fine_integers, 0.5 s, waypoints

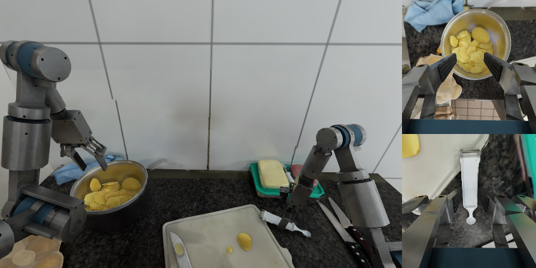R 469 -292 28, 6 9 -99, 85 -52 1, 35. L 529 339 232, 25 0 -97, -1 -100 0, 60. Base. Camera 43 4 630, 87 -2 -50, -2 -100 0
46868,-29217,2768,-26958,-15118,-1503,3472,52892,33860,23157,31130,-216,4023,5966,0,0,0

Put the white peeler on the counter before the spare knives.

46070,-33099,8036,-28059,-13132,-1343,1476,52852,33780,23138,31078,-258,4185,5935,-43,-4,0
